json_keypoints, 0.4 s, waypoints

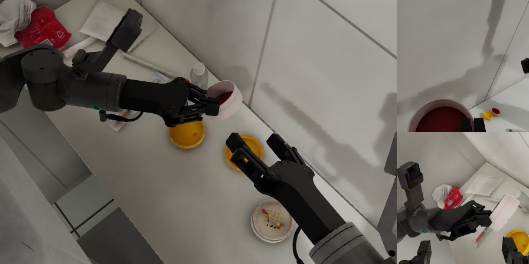R 325 -85 250, 16 97 -18, 74 -24 -63, 71. L 346 15 179, 67 -74 -4, -69 -63 35, 4. Camera 144 -191 699, 27 33 -90, 77 -64 0
{"right": {"points": [306.2, -201.0, 272.1, 291.7, -73.7, 279.3, 358.9, -95.4, 221.6]}, "left": {"points": [266.0, 104.7, 183.0, 337.7, 7.7, 183.0, 354.4, 23.1, 174.6]}}

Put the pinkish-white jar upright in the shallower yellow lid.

{"right": {"points": [289.8, -239.0, 228.2, 281.6, -117.5, 186.8, 360.2, -157.0, 158.5]}, "left": {"points": [279.9, 81.5, 147.5, 339.4, -11.4, 99.3, 352.9, 2.3, 93.7]}}
